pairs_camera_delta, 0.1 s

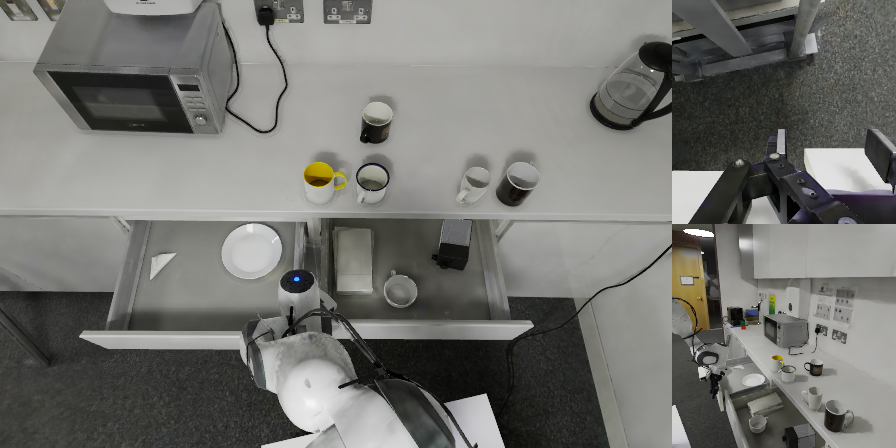R -79 340 1120, 0 67 74, -100 0 0, 63. Camera 1073, 0 -45 -89

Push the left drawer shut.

position x=+0 y=-17 z=+9 rotation rx=-0.4 ry=+0.2 rz=+0.1
